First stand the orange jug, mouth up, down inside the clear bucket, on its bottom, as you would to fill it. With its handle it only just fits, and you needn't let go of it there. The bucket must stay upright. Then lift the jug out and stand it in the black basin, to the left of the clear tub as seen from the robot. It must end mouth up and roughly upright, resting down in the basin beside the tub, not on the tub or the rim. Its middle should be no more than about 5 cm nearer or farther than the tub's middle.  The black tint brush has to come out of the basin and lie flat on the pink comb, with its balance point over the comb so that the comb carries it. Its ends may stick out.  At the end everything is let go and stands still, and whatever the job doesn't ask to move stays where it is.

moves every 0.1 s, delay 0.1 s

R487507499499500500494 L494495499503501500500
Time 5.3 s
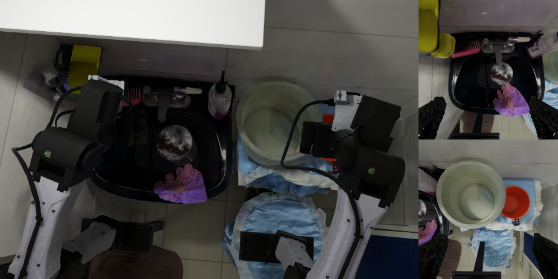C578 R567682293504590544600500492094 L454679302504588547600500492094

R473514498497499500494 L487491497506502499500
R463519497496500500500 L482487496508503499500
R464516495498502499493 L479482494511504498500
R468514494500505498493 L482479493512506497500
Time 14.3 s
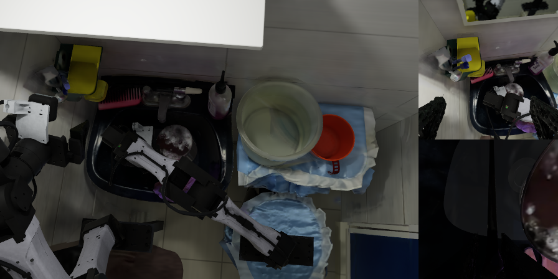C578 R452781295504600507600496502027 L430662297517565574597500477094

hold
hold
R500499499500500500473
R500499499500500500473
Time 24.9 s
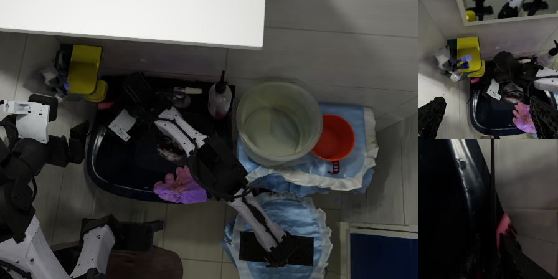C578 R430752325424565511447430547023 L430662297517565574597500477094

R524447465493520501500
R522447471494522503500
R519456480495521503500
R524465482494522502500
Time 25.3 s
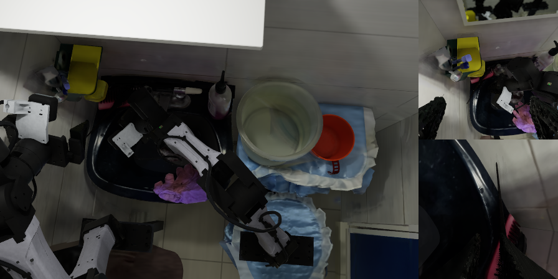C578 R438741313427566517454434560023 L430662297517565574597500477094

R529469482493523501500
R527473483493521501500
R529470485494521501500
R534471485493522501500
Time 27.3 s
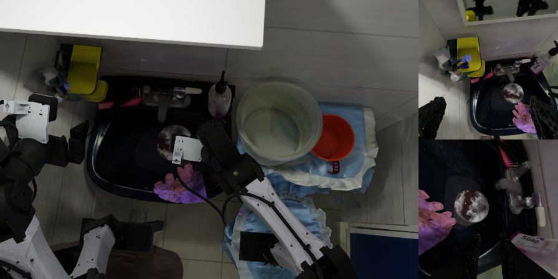C578 R494721296453578542523465591024 L430662297517565574597500477094

R555503479488520496500
R555504479487521496500
R553506479487520496500
R552506477486519496506
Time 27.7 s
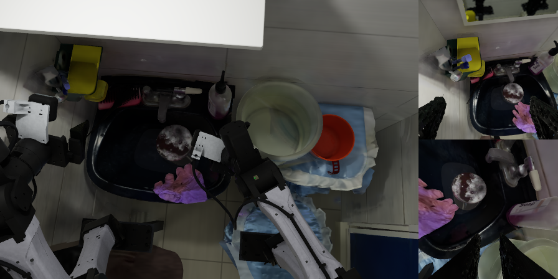C578 R508719295462581544539472587024 L430662297517565574597500477094

R553507476485519496506
R548506477486517496500
R546504476485516495500
R545501477484516495500
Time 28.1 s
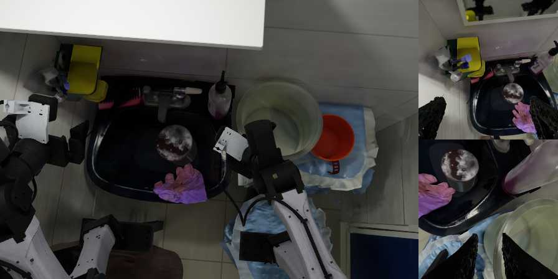C578 R523722292472588539553480582029 L430662297517565574597500477094

R538498480486514496500
R539498481486513496505
R541503478484513495505
R537503479485511495500
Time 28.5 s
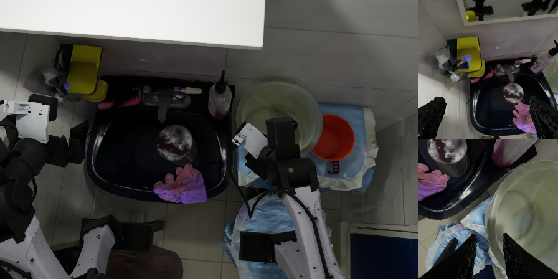C578 R535722291481592533567487574033 L430662297517565574597500477094

R537502479484511495500
R539502479483511494500
R537502480484510494500
R538503478484511494506
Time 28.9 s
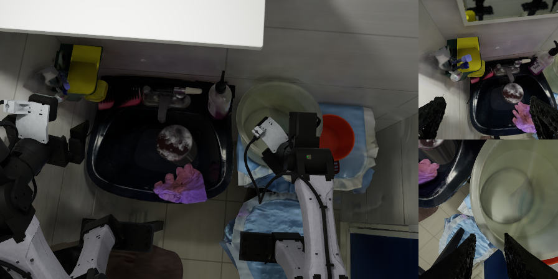C578 R547723291486596525576494565033 L430662297517565574597500477094

R541503477483511493506
R537502478484510494500
R538502478483510493500
R539501476482511493500
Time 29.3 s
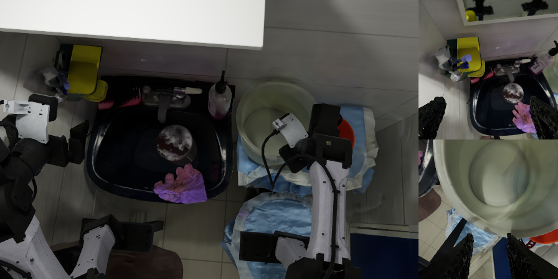C578 R559725290492598515584498555039 L430662297517565574597500477094

R536500476483510494500
R538501475482511494505
R538501474480512494505
R533500475481510495500
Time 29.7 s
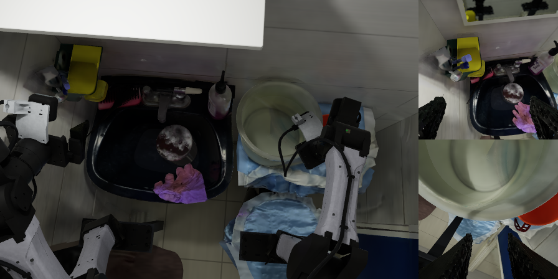C578 R572727289497600505590501543043 L430662297517565574597500477094

R533503475480511495500
R534505474479513495500
R527504475481512495500
R527508475481512495500
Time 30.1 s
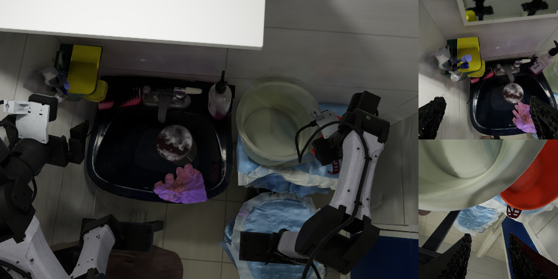C578 R584731289500600492595502532043 L430662297517565574597500477094

R527511476481512495500
R530513478481513495500
R525515478483512496500
R518512480485510496500
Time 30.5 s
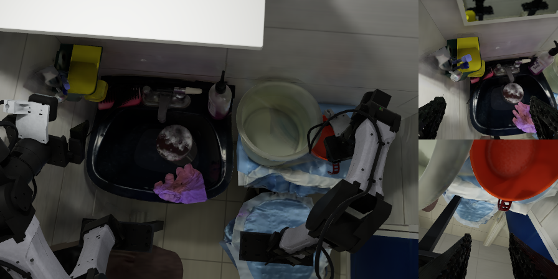C578 R592738287501598480598504521043 L430662297517565574597500477094

R513508483488508496500
R512505486490507495500
R511503487491506495500
R510501488491505496500
